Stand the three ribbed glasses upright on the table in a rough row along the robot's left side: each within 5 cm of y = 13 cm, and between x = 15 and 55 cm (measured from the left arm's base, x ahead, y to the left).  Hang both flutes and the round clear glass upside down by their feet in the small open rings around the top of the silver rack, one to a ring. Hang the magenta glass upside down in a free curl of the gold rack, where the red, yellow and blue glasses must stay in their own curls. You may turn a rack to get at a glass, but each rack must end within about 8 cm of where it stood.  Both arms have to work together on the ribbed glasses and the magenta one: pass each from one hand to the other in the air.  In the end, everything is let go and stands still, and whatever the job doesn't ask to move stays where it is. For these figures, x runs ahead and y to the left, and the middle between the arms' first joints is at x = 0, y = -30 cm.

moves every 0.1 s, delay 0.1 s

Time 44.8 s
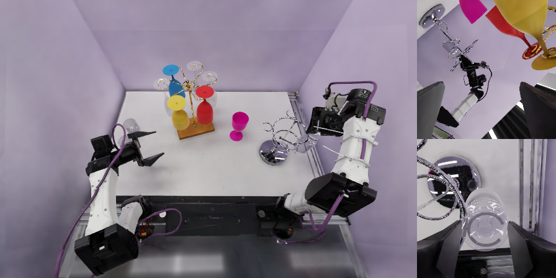C559 R615652354499584555600505494056 L454657337569537562470436571091

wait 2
R501495498
R501490496
R501490496
R501490497
R500490497
R500490498
R500490498
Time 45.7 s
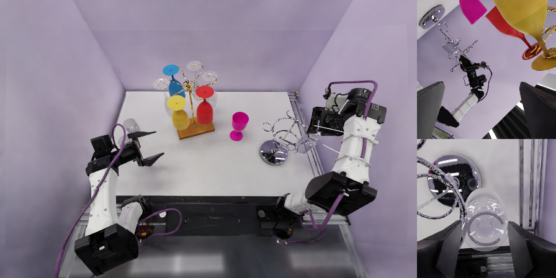C559 R615652353499585553600505494056 L454657338569537562470436571091

R500490498
R500491499
R499493501
R497495502503499501490
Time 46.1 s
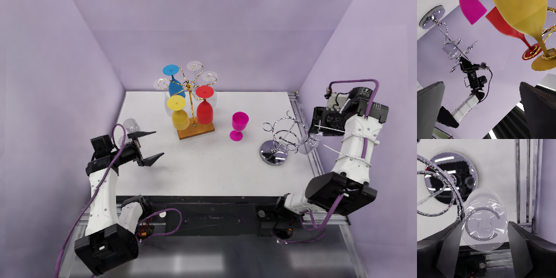C559 R616651352502585552600503492056 L454657338569537562470436571091

R497496503503498501490
R497497503502499501490
R498497502
R498497502
R498498502
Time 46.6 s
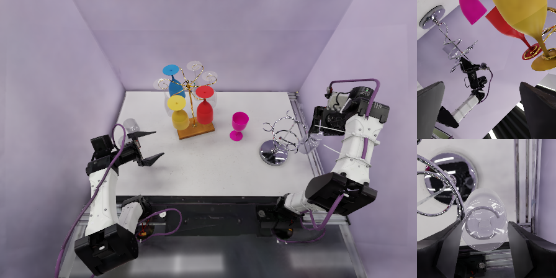C559 R616650352502585552600503492056 L454657338569537562470436571091

R498499502
R498499501
hold
hold
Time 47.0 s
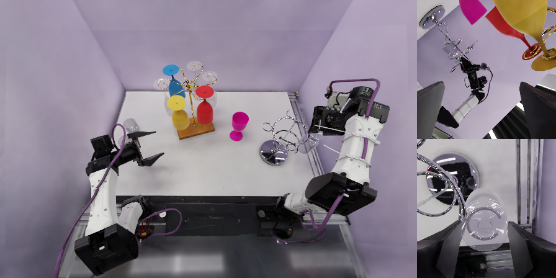C559 R616650353501585553600504493056 L454657338569537562470436571091

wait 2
R504501498 L501496502503504498500
R507502496 L502491505506507497500
R511503495 L502492504506507497500
R515503494 L503493502505506498500
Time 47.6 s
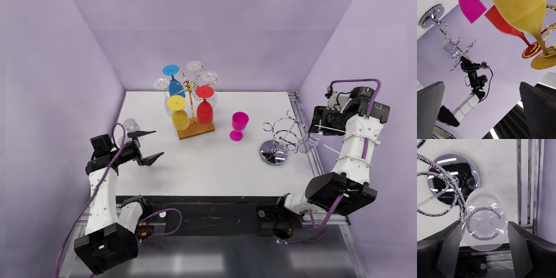C559 R616650352500585553600504492056 L454656339571535561471435570091

R516504495 L503495499504505498500
R516504496 L503495498504504499500
R518503495 L503495498504504499500
R522503493498499498490 L503496498503503499500
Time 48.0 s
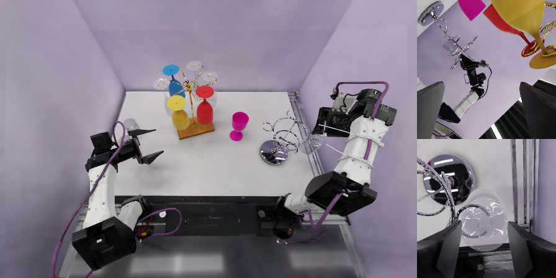C559 R620650351501584555600505492056 L454656339572534561472435570091

R526500489497500495490 L502497498502502499500
R526499486496499493490 L502498499
R524488474496501488490
R524478463497503483490
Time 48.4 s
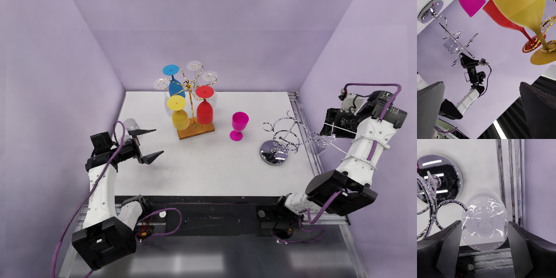C559 R627648348505583556600500491056 L454655339573533560473433570091

R508459455501506483490
R492441451505508484490
R469432456511509490490
R456436463513509497490
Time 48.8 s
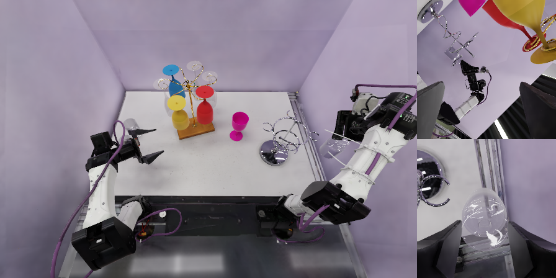C559 R627631337522575562597484485056 L454655339573532560473433569091

R441452474515508509490
R432464485516507519490
R424478497515503528490
R419484504514501534490
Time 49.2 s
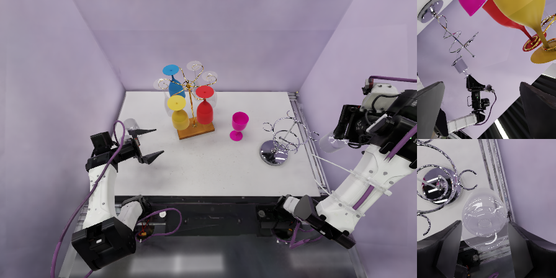C559 R611615330522564573597490479056 L454655339573532560473433569091

R416494510510499539490
R415500514506498542490
R418511518500500542490
R421519523495502540490
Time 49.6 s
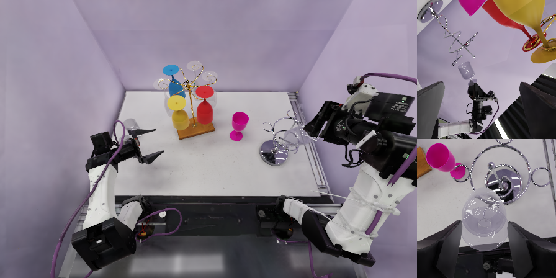C559 R584612329493559580596525490056 L454655339573532560473433569091

R425522530492506537490
R428522535492509534490
R429521538492513531490
R427521538492514529490
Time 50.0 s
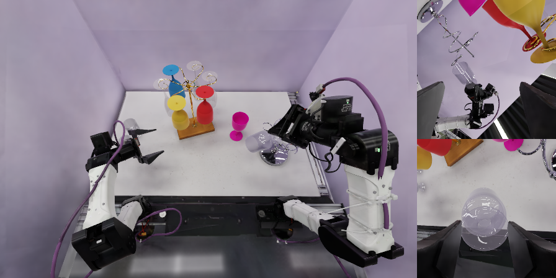C559 R556624332465564568582556490056 L454655339573532560473433569091

R424519537491516528490
R422520538490516527490
R420523539488517525490
R419525537488517523490
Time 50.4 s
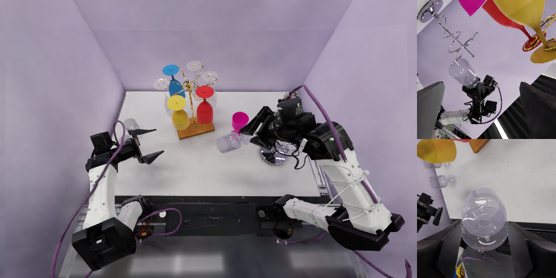C559 R536631335456564562570569479056 L454655339573532560473433569091

R418524535487517522490
R417524533487517522490
R417525530486516521490
R416526528485515520490
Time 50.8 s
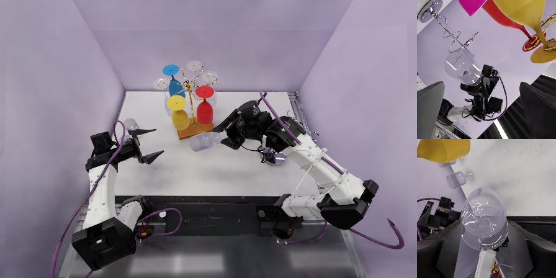C559 R508642341450567554553574458056 L454655339573532560473433569091

R422524523485513518490
R428518521487512517490
R442504517491510516490
R453494513494508516490
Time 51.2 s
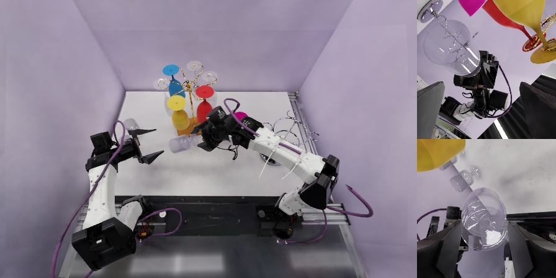C559 R490654344449572547544569443056 L454655339573532560473433569091

R469489510498506513490
R480489508500504509490
R487491507501503506490
R489493506501502505490
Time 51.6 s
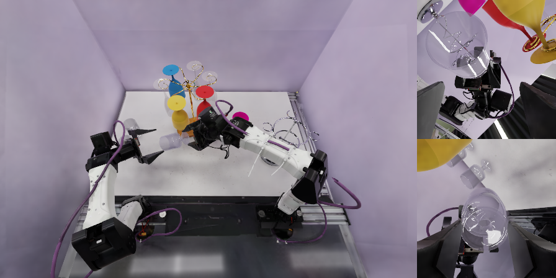C559 R483654345445570546536569438056 L454655339573532560473433569091

R490495506501502504490
R490496505501502504490
R491496505502501503490
R494496504502501502490
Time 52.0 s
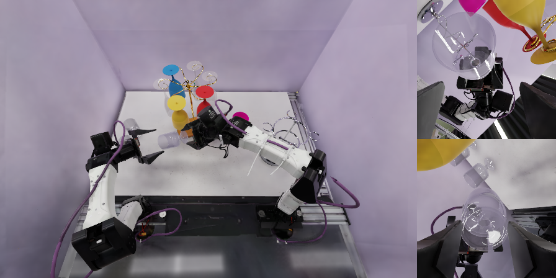C559 R481654346444568546534570437056 L454655339573532560473433569091

R497496503
R500497503
R501499502
R502501501
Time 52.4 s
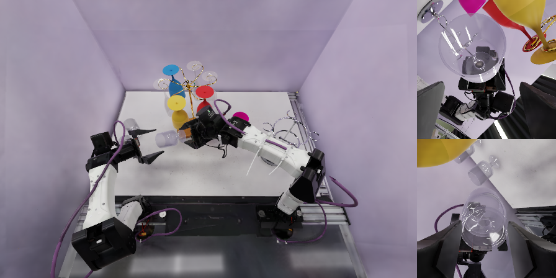C559 R480652346442567547532571438056 L454655339573532560473433569091

R502502501
R502502501
R502501500
R502501500
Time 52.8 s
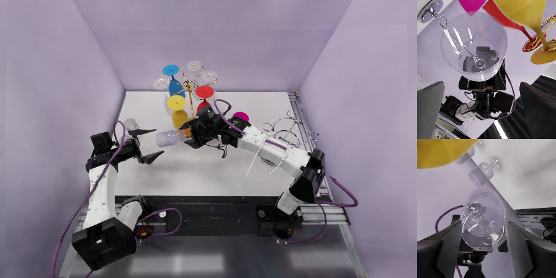C559 R480652347443567548532572438056 L454655339573532560473433569091

R501501499
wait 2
R501501499
L504508505
L509516510
L515518517
L518514523
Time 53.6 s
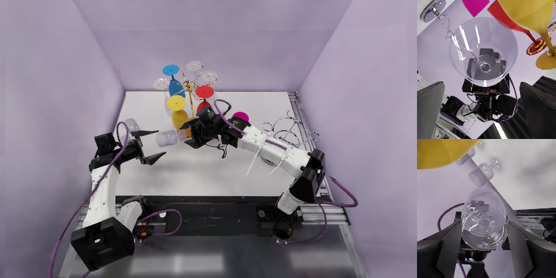C559 R480652347443567548532572438056 L457659339575533558474435571091

L517507527504497500500
L515504529504496500500
L508500523504496500500
L501496518504496500500
